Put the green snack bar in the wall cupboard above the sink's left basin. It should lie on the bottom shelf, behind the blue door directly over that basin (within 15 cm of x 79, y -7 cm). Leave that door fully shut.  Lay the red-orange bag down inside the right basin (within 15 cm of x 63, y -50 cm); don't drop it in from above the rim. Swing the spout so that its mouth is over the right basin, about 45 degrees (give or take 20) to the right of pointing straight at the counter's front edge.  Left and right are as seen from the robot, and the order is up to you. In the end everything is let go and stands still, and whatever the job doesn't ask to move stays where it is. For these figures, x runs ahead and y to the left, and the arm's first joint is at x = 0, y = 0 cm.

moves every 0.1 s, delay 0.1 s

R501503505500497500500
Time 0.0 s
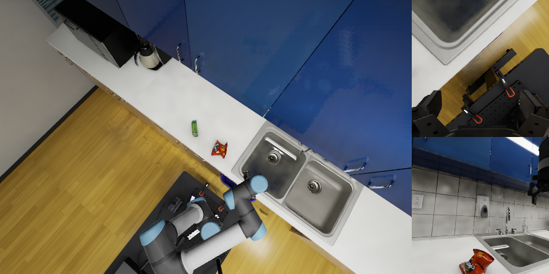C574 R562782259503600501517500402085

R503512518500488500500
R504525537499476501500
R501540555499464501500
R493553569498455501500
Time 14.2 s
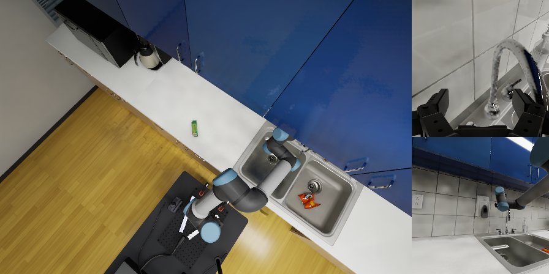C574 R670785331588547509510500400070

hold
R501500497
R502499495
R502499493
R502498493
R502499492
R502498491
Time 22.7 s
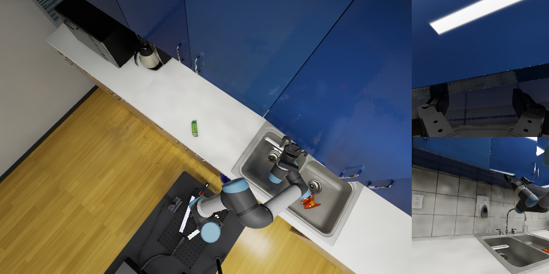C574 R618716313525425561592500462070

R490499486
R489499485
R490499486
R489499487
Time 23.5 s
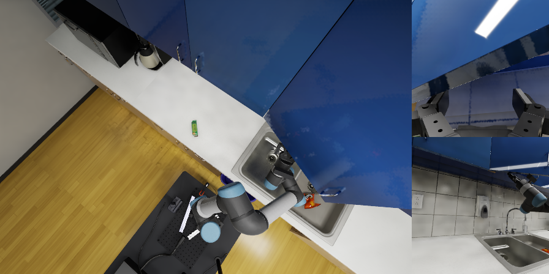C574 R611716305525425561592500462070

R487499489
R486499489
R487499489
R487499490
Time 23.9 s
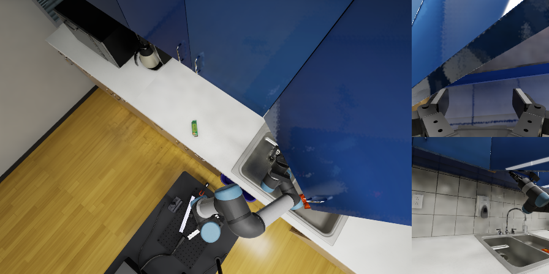C574 R606716302525425561592500462070

R486500490
R485500491
R485500491
R485500493
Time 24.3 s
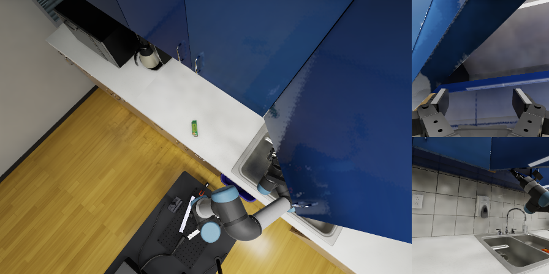C574 R601716299525425561592500462070

R485500493
R484500494
R485500494
R484500495
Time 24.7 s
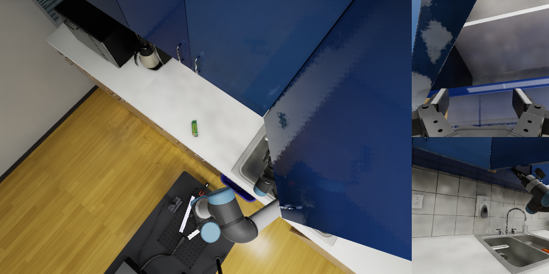C574 R596716297525425561592500462070

R484499496
R484500496
R485500497
R489500497
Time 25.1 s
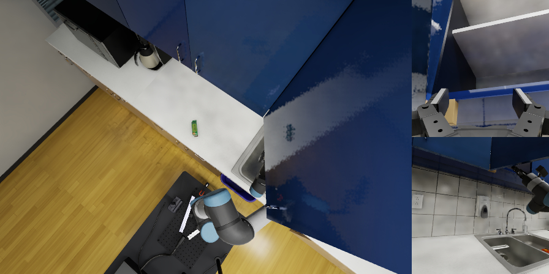C574 R591716296525425561592500462070

R489500499
R490500499
R489500499
R492500499
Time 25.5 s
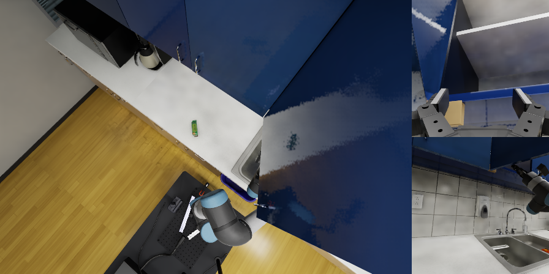C574 R587716295525425561592500462070

R492500499
R492500499
R492500499
R494501500
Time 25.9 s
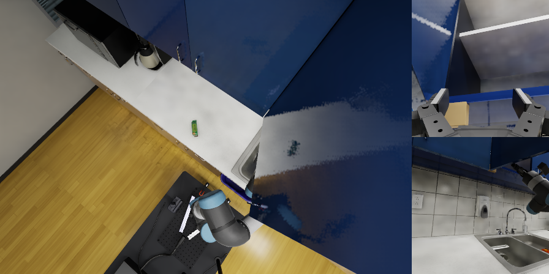C574 R585716295525425561592500462070

R495501500
R497502499
R499503499
R501504499
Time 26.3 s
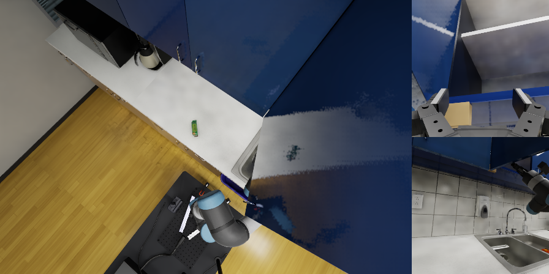C574 R583716295525425561592500462070

R502505499
R502505499
R502505500
R502505500
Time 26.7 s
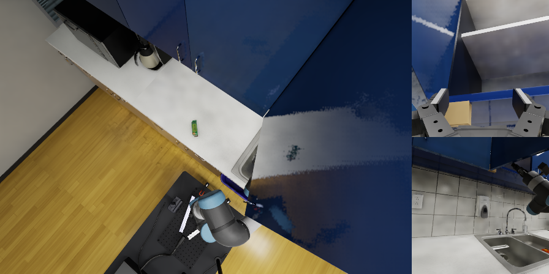C574 R583717295525424561592499462070

R503505500
R503505499
R503505500
R502505499
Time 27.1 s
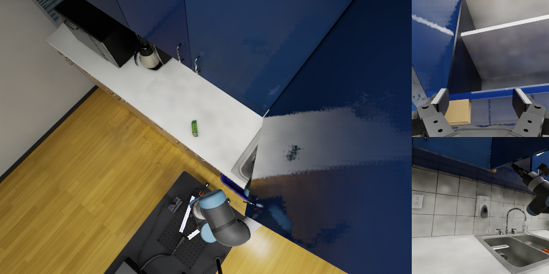C574 R584718295525424561592500462070

R502505500
R502505499
R503505500
R503505500
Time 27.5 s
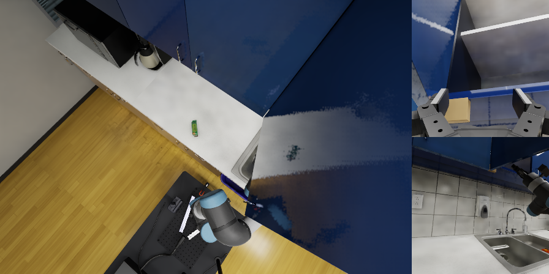C574 R584719295525424561592500462070

R503504500
R502503500
R502502500
R501502500
R501502500
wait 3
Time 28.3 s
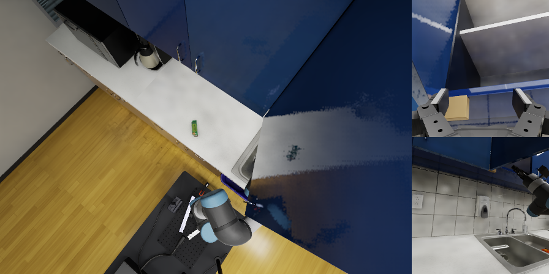C574 R585720295525425561592500462070

hold
R499503504499500501500
R496510516496499504500
R489522534491498509500
R480536552485496514500
R467551565480494516500
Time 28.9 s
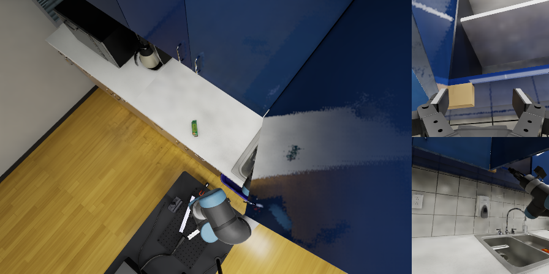C574 R583725302529431566593504463070

R452566574474492516500
R434582577469489514500
R416595572464486511500
R400605561462484507500
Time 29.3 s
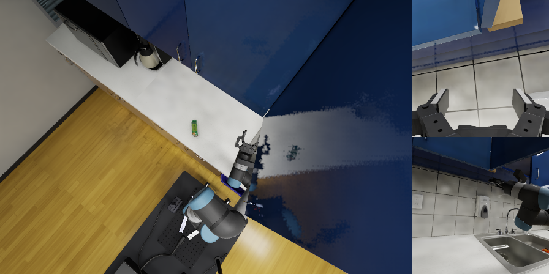C574 R564750329531464588595511471070

R432569534475489503500
R427570522476488501500
R418577513474485499500
R391599508466480497500
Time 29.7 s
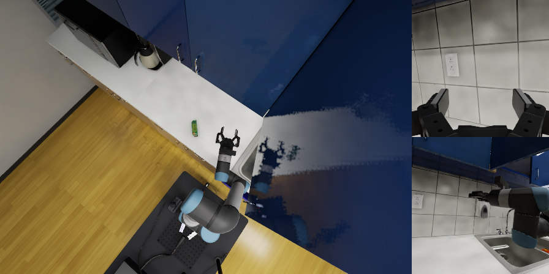C574 R536779342517499599598507484070

R406584495472481496500
R427565488478485496500
R454540489487490497500
R480518494494496498500
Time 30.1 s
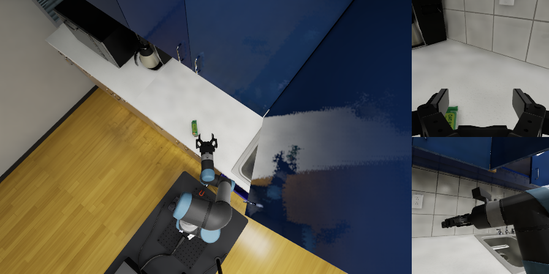C574 R504808341496532595600501504070

R495503498
hold
hold
hold
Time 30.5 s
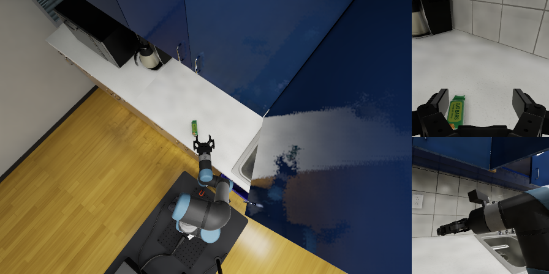C574 R501811341494535593600500506070

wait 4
R497510508498500500500
R488537528491499501500
R475573549483498500500
R463599557478497499500
R458602549479497497500
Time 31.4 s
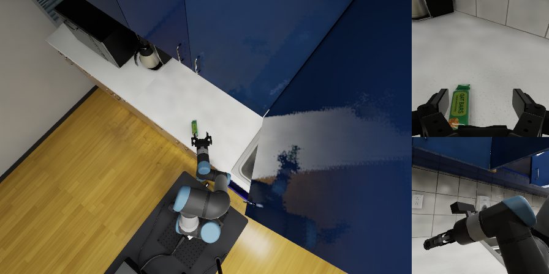C574 R495827352493548588600501508070

R467577531485498497500
R483538514493499498500
R496511504
hold
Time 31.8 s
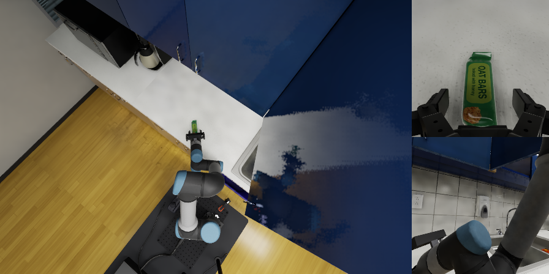C574 R485851362492562578600500510070

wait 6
R500506502
R498519506500501500500
R497525507
R498517504
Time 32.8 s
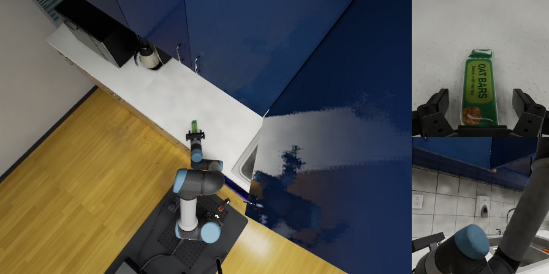C574 R485855363493562578600500509070

R500505501
hold
hold
hold
R500500500500501500460
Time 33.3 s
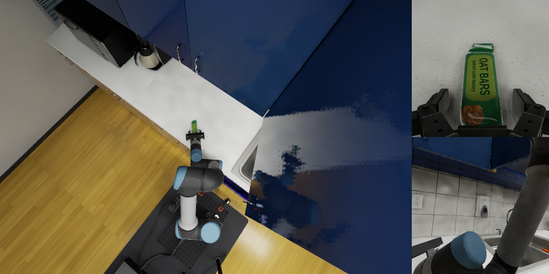C574 R485858364493562578600500509070

R500500499500502500460
R504492497500502500460
R508485495500501500460
R519475489500502500460
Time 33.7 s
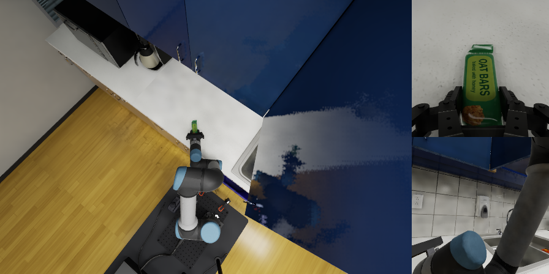C574 R485857364494562578600500507040

R527470485500502500460
R538463479500503500460
R543461476500503500490
R547460473500504500490
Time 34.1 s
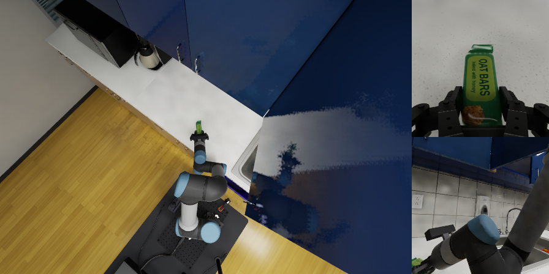C574 R496846358496562578600500505040

R547461473500504500490
R548462473500504500490
R548462473500504500490
R548463473501504500490
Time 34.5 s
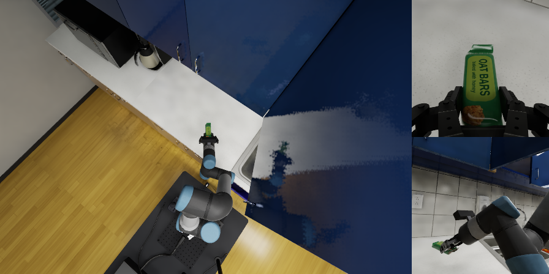C574 R513832348500562579600500500040

R547463473501504500490
R548464473501504500490
R548463473501503500490
R548464473501503500490
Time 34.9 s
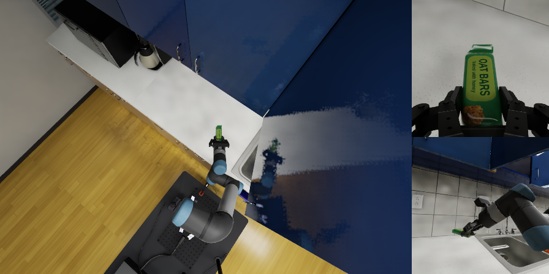C574 R530818339504561579600500495040

R547463473502503500490
R547464473502504500490
R547464472502504499490
R547464473502503499490
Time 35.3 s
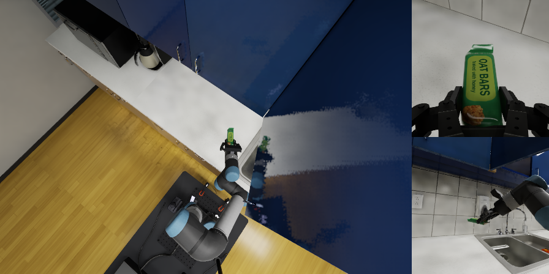C574 R547805329507559580600501490040

R547462473503503499490
R547461474503503500490
R547460474503503500490
R547460474503503499490
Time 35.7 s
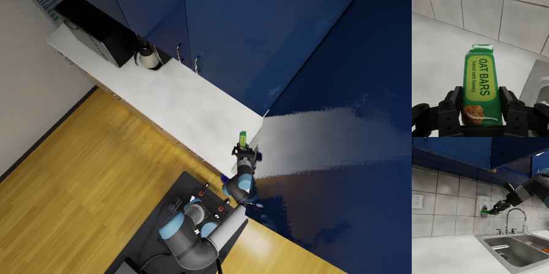C574 R564792319511557582599501487040

R547459474503503499490
R546459474503503499490
R546458474503503499490
R545458474504504499490
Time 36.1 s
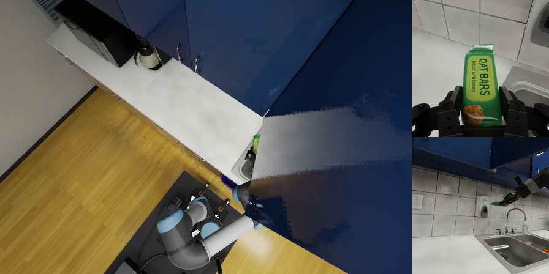C574 R581778310514554583599501483040

R545457474503504499490
R543456474503504499490
R542455474502504498490
R540453473502504499490
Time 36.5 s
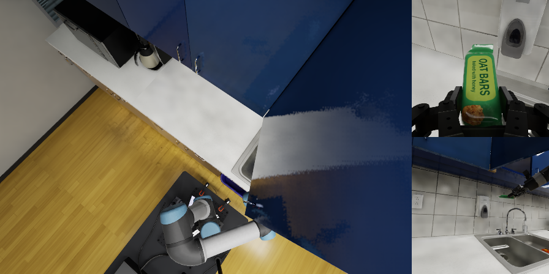C574 R597763300518551584598501478040

R538452473501505499490
R535451472501505500490
R533451472500506499490
R528448469500506500490
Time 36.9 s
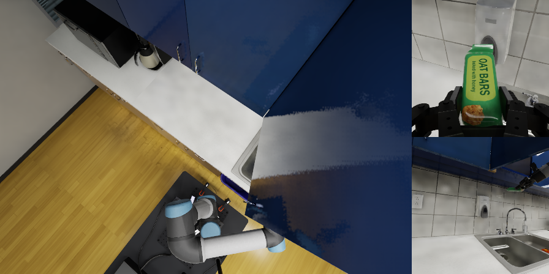C574 R611746291524549584596501472040

R523447468499507500490
R515446465499507500490
R510445465499507500490
R504443465499507500490
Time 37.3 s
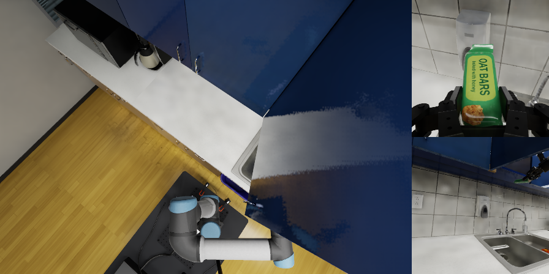C574 R618727279531550581593501464040

R501442467499507500490
R502439479498507500490
R506437489498506500490
R514440509498505500490
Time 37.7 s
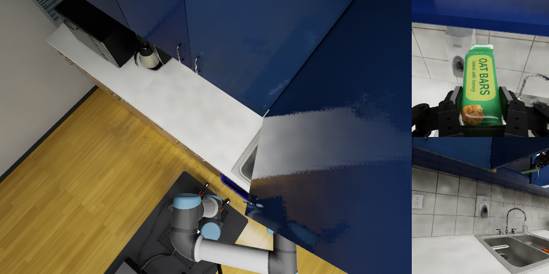C574 R620706269537552577590501456040

R519445521499503500490
R523455534499501501490
R524460536
R520472532499500501490
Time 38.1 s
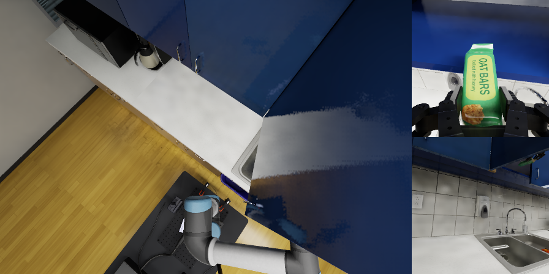C574 R627686276540553575588500453040

R517479526
R509491514
R504496506
hold
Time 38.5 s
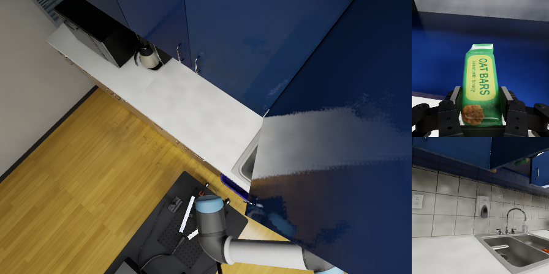C574 R632680284539554574588501453040

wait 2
R504504507
R516516524499499500490
R529530547
R534541563
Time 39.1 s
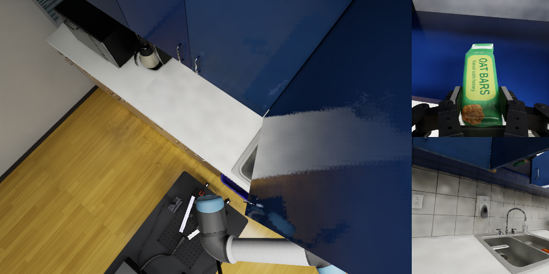C574 R636683289539555574588500453040

R529542565
R518533549
R508517525
R502506507
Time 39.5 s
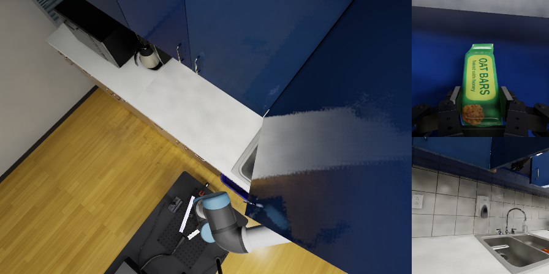C574 R645695309539555574589500454040

R501503501
R501502501
R501502501
R501502500
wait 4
R500501500500500500530
